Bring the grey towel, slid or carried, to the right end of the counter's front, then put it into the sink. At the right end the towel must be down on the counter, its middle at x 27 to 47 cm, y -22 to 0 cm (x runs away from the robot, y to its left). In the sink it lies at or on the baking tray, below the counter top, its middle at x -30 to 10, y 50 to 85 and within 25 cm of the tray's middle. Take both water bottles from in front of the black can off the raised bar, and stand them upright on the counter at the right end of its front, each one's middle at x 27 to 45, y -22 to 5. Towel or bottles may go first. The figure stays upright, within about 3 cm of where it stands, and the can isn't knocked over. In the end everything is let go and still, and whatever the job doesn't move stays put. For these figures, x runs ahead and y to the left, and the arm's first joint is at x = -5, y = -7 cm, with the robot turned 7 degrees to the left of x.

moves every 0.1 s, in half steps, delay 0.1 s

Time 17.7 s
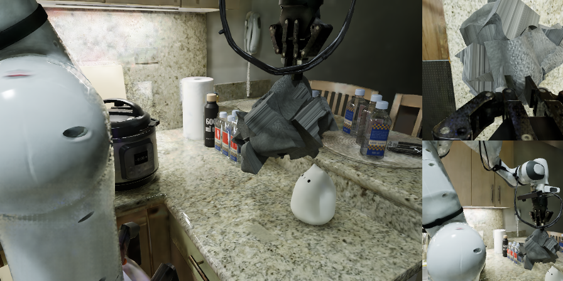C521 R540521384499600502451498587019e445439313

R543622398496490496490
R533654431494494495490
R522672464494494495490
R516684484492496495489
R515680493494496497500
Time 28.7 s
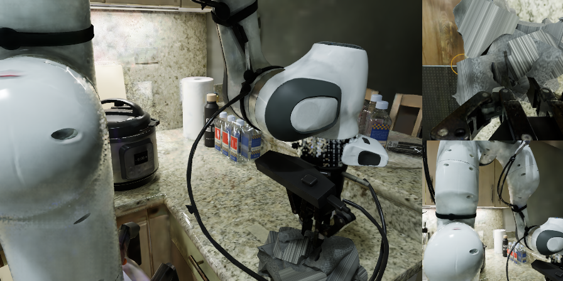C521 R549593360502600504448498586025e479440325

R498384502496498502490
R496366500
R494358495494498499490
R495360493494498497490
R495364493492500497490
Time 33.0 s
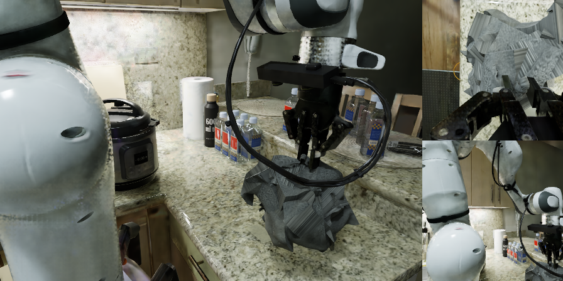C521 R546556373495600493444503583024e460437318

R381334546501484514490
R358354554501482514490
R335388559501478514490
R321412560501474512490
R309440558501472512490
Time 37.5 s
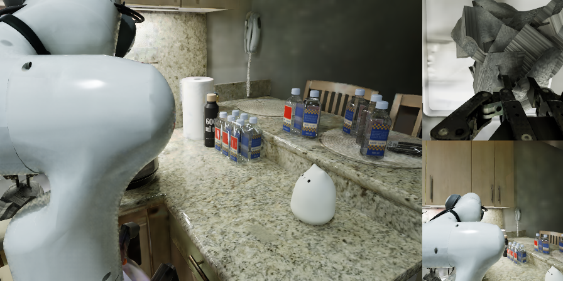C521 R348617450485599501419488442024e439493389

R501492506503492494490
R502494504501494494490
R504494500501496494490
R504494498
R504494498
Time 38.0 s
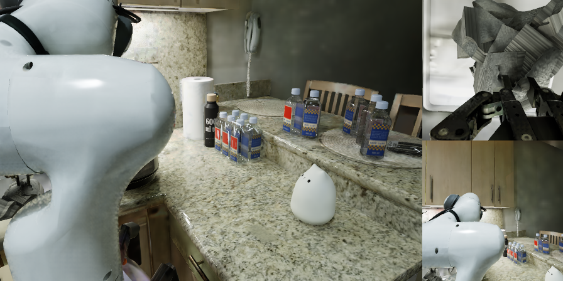C521 R347617451487599502421491439024e438493389

R506494497
R506494497
R504494496
R503496494
R503498494
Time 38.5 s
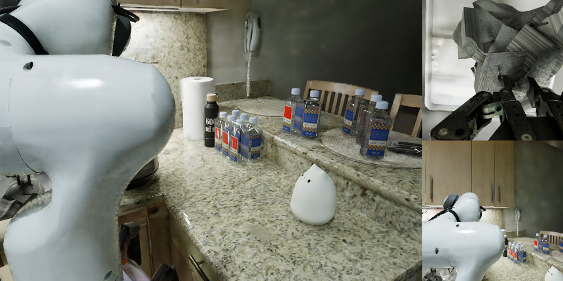C521 R348616452488599502421492439024e438493388

R503500492
R503500492
R503500494
hold
hold
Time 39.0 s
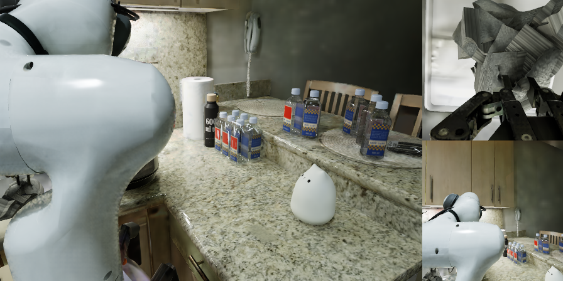C521 R348616451488599502421492439024e438492388

hold
hold
R498520500
R498542500
R494568499
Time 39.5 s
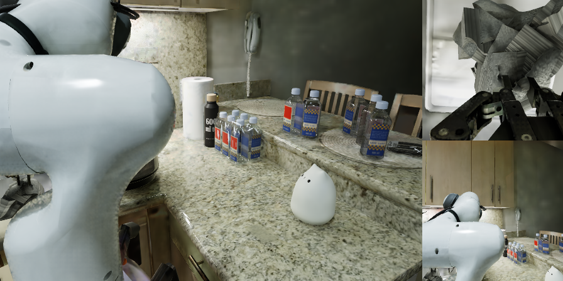C521 R349616451489599502421492439024e437492388

R488588501
R480602502
R477608508
R474598513
R474586517
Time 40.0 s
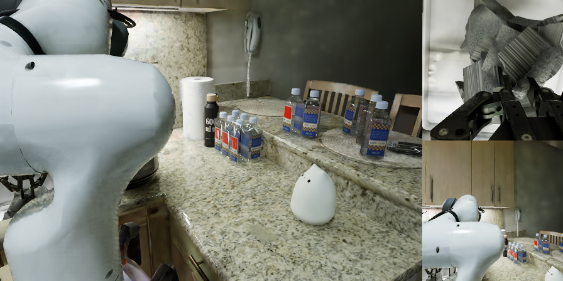C521 R351630448490599500421492439024e435498389

R474562519
R476546520
R478534516
R479532512
R481532510504498504540
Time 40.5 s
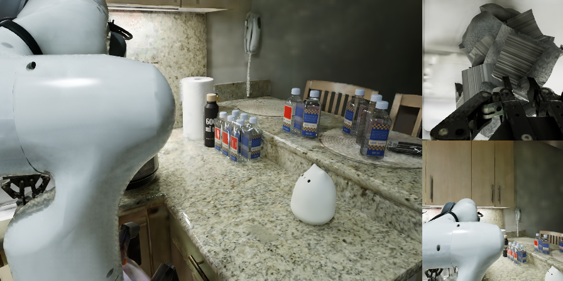C521 R350634449489599501421492440024e433503390

R481532510504498504540
R481532508502498504540
R487528505500500502537
R491518505500500502527
R496512496498502502518
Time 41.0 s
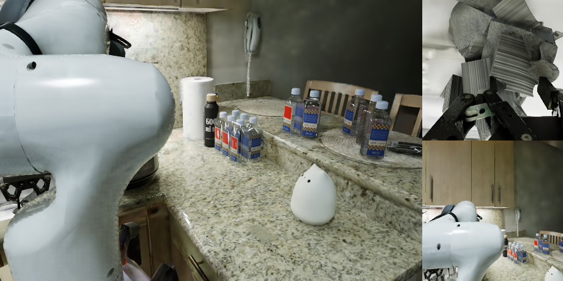C521 R348637451488599503421492439063e432507390

R497506492498500500508
R498496498
R500488504
R504488504
R506490501
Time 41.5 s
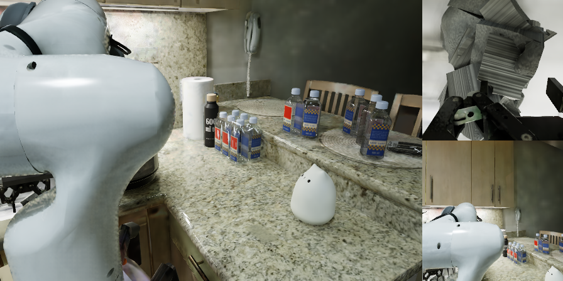C521 R346639451487599502422491439071e432509390

R508494499
R508494497
R508494497
R508494497
R508494497
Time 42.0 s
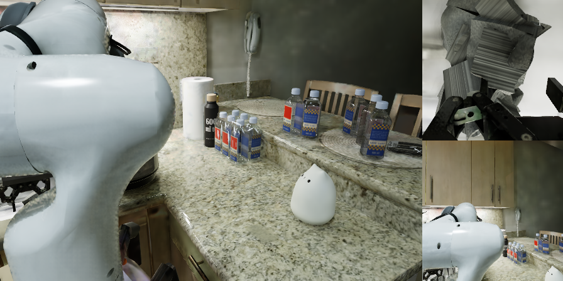C521 R346639451487599502422491439071e432509390

R508496497
R507496495
R505498494
R505500494
R504500496
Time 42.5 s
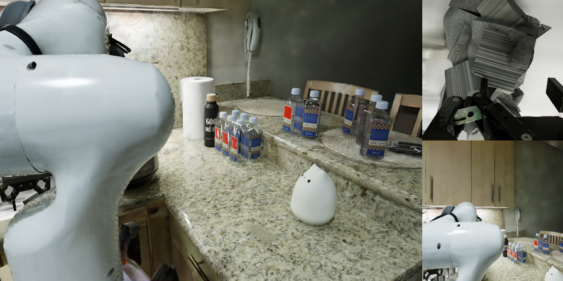C521 R347638451488599502422492438071e432508390

R504500496
R502500498
hold
hold
hold
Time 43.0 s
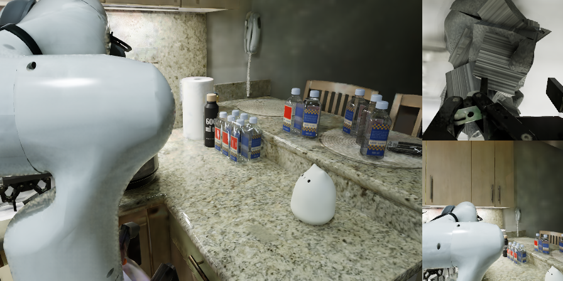C521 R348638450488599502422492438071e433507390

hold
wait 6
R500474500500504502500
R504446498500506504500
R511396493502512504505
R520356486499514506505
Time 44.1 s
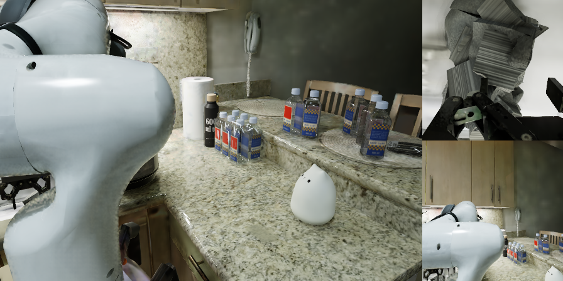C521 R347635451488599503420492440072e433504390

R526326479499518506507
R533312473497520506500
R542310466498520504507
R546312463496520504500
R559318458496520502507
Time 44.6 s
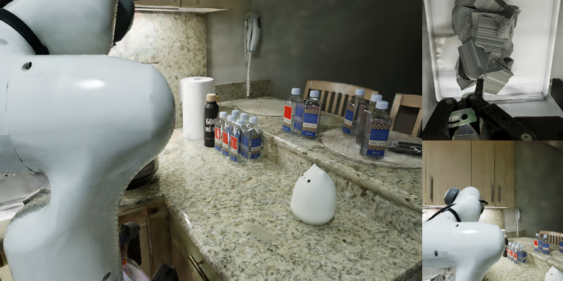C521 R349604451483598507415489449082e442482385

R569320457496520502500
R589328457494526499500
R601334456490530497500
R619346456486534495500
R629354455485536492500
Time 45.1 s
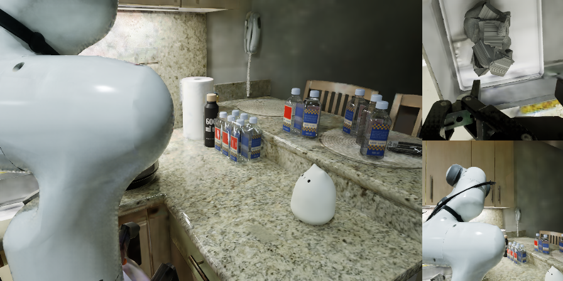C521 R362573447482598507408486464087e452460369

R639366456483536492500
R643374457483534492500
R649380459485532492500
R649384463486530495500
R652392470486528495500
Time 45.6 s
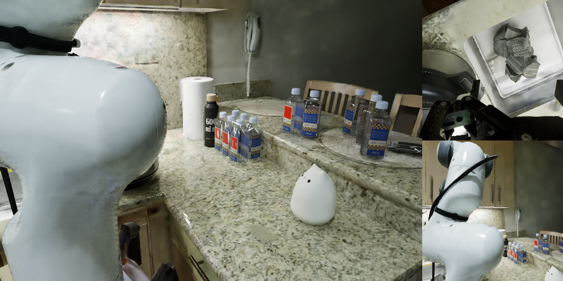C521 R389551441489599499401489492087e456444347

R651398476488526495500
R654410488490524497500
R653418496494522499500
R652432508504516498500
R651442518514510499500
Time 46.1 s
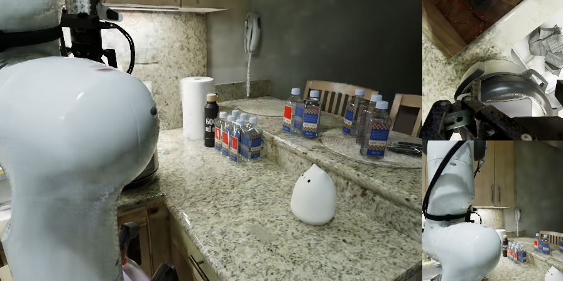C521 R422537439495600494401496515087e452439330

R650456526520506498500
R650466532524504497500
R648476544524502497500
R650482550524500497500
R653488556523498496500
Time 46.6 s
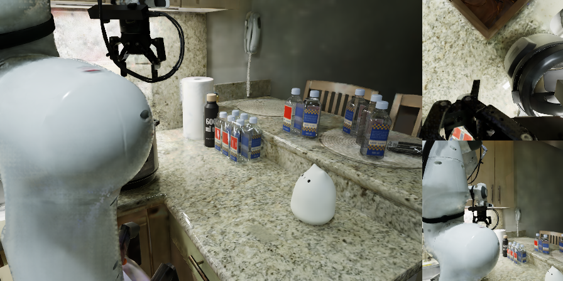C521 R455532444500600505403498526087e451438323

R657490561523498494500
R660492565523498492500
R658494569521498492500
R659498573521498494500
R661498577521498494500
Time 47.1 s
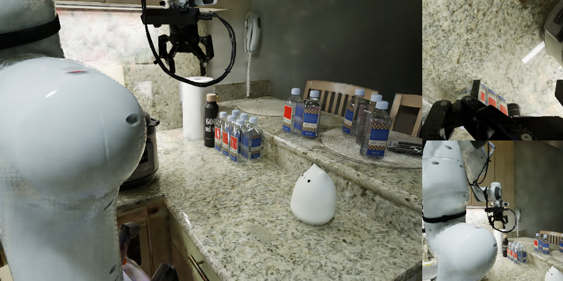C521 R491531451507598520406500534087e456438326

R662496583521498494500
R666494588521498494500
R665496592521498494500
R669498594521498494500
R671502600525500493500
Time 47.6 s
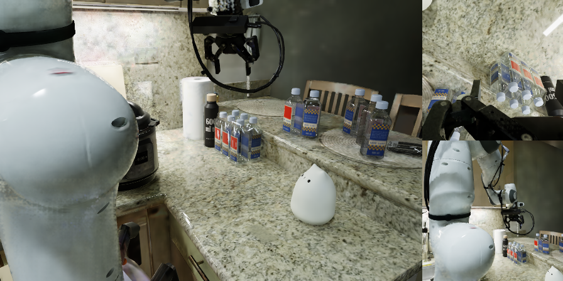C521 R522531459514594531408501540087e467440333

R672506604529502491500
R671514612527502489500
R669522616525502489500
R666528624525502489500
R667534630525504489500
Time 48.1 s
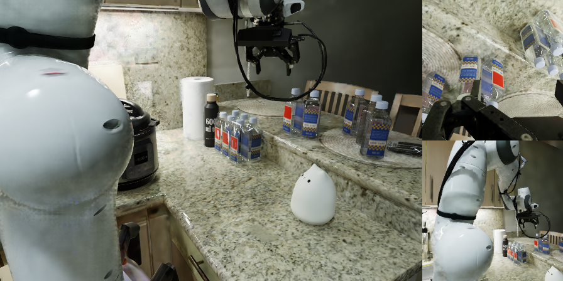C521 R550532469523587543411502545087e482445342

R663540636527508489500
R660546641530510487500
R639548637527508489500
R621550629525508489500
R593540610521506490500
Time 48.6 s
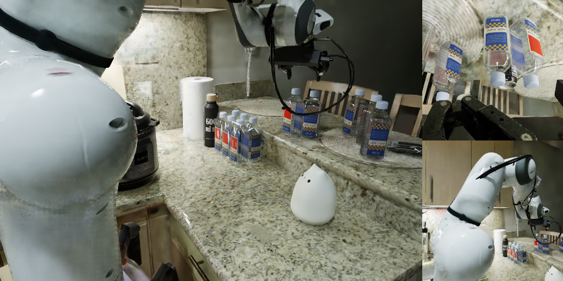C521 R578538485533578554415501552087e498459355

R573530592517504490500
R547518569511500493500
R529510551507500495500
R518506538
R513504531
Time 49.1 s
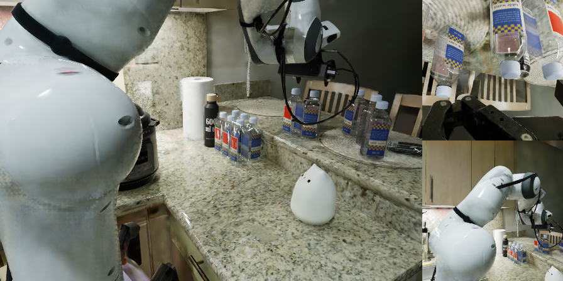C521 R587542495537572558416499555087e504470364

R511506527
R509510525
R510510521
R510504517
R509496511
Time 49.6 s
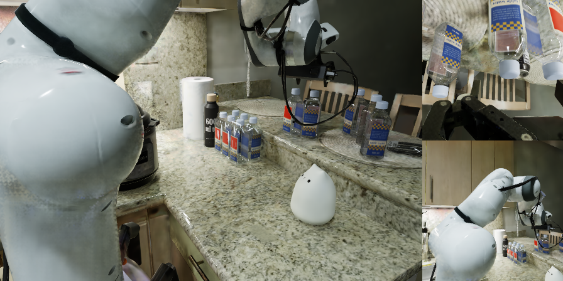C521 R588544498538572559416500554087e505472365

R506492505
R502492500
R498496498
R496498496
R496502496
